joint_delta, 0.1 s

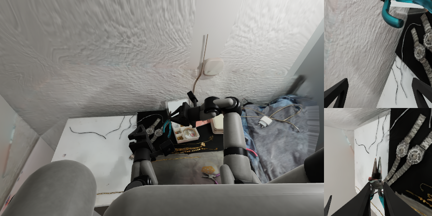R joints 6 -11 5 -105 51 88 5, 506 16 161, 27 81 -52, 6 -55 -83, 16. L joints 33 42 -31 -136 -65 39 10, 423 125 160, 98 1 -21, -19 -28 -94, 85. Torso joints 703. Base. Camera 64 59 680, 70 0 -72, -1 -100 0

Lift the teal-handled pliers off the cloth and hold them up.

R550396511519493456542484 L500500500500500500500499 B500500500
